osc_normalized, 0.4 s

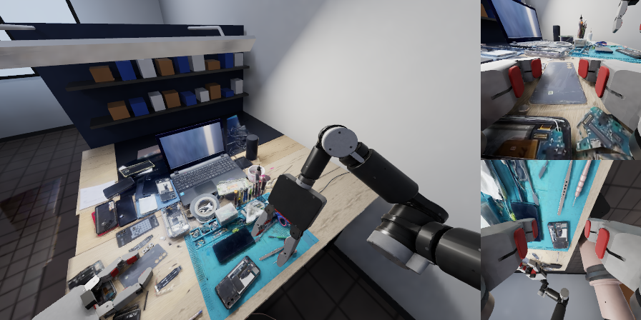R 334 -100 98, -26 34 -91, -81 -59 1, 105. L 318 355 19, 78 -60 -16, -62 -79 -4, 66. Base. Camera 77 1 691, 78 -1 -62, -2 -100 0

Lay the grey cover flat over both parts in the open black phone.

[0.000, 0.000, 0.000, 0.000, 0.000, 0.000, -1.00, -0.008, 0.002, 0.006, 0.003, 0.004, 0.001, -0.31, 0.000, 0.000, 0.000]
